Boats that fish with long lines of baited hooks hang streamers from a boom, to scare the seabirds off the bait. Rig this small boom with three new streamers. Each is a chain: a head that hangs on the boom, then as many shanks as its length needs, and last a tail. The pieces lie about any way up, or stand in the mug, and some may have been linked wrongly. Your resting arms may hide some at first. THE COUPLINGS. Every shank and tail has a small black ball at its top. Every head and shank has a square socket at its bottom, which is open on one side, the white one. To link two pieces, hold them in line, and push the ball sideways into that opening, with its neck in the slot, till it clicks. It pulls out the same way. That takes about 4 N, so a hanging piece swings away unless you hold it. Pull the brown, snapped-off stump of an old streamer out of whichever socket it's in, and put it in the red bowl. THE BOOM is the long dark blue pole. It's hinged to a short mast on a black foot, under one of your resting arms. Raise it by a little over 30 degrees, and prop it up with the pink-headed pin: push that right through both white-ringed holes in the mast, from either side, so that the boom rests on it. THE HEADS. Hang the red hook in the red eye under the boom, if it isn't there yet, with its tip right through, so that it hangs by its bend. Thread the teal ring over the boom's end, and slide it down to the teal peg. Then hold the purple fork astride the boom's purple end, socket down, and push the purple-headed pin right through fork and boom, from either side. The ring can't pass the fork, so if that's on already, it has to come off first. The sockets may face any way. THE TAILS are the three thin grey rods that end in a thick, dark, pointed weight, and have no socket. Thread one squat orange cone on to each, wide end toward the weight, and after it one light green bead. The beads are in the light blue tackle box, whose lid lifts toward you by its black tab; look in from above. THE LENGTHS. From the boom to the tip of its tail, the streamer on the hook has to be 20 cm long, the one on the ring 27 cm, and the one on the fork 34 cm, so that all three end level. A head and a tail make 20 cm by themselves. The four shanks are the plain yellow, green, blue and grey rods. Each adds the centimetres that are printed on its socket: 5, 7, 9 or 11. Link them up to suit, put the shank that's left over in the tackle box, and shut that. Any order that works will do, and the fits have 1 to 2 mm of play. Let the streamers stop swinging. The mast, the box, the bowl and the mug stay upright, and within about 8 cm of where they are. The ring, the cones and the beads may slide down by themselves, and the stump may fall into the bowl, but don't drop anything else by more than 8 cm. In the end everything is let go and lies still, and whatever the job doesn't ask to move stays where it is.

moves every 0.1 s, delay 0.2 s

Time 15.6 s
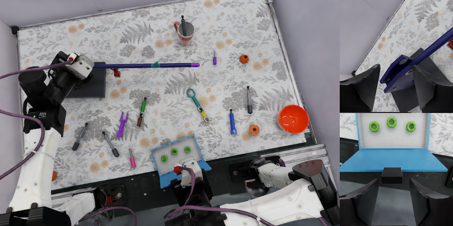C580 R514684230481582553594499534051 L422669326523544587572553454049

R501493499 L504531418457472495500
R504488500500500499500 L513523413455470494500
R507484500501501497500 L517517412455467494500
R507477499 L526517421456466494500
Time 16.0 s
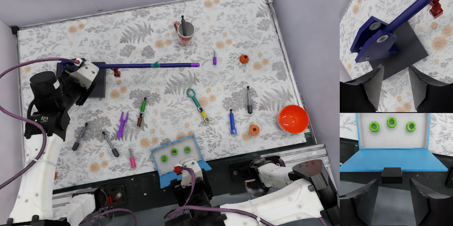C580 R514684230482582554594499534051 L424680307508573568582534453042

R504471496 L534519428457466493500
R500471495500500501500 L545528447460469492500
R498474494499499501500 L551535461463471492500
R496479494499499501500 L556538480469477495500
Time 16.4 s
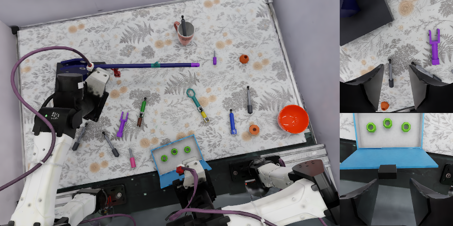C580 R516679230483582554594498533051 L436685289501594535593512465042

R494484494499499502500 L559538496475481496500
R494488496 L556535510482487498500
R495491496 L552533518486490500500
R495491497 L543526522490494500500
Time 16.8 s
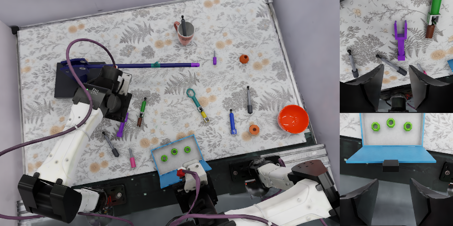C580 R516675229481582553594500534051 L454699287499600507597502477042

R495492497 L536520524493496500500
R495492497 L525512519495497500500
R496493497 L519507521499497499500
R496493497 L510500512500497499500
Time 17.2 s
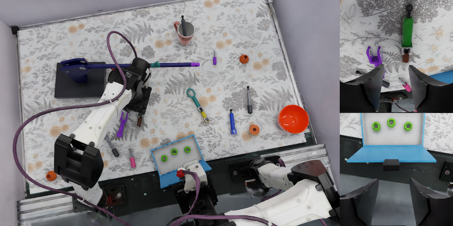C580 R515675228481582553594500534051 L465708293497600499597502477042

R496494498 L506496507501497499500
R498496499 L504494503
L504494503
L503494503
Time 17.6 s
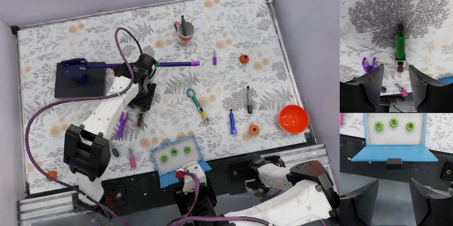C580 R514673228480582553594501534051 L468711296497600497597502478042

L503494503
L503494503
L502496502
L501498500
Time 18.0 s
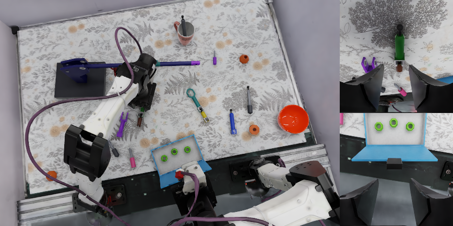C580 R514673228480582553594500534051 L469710297498600499598502479042

L500500498
L500501498
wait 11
L501501501
L502503502501500499500
L503508503502501498500
L504511505503501498500
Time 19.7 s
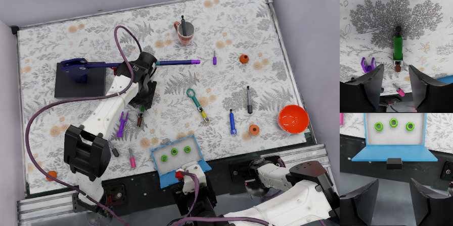C580 R514673228480582553594500534051 L469710297498600499598501480042

L504516503
L503520502
L501521500501501499500
L500521499500500500500
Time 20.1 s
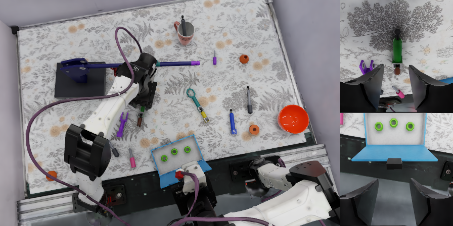C580 R514673228480582553594500534051 L470712297499600499598501480042

L499519497499500500500
L499517496498500500500
L499513497
L499510498
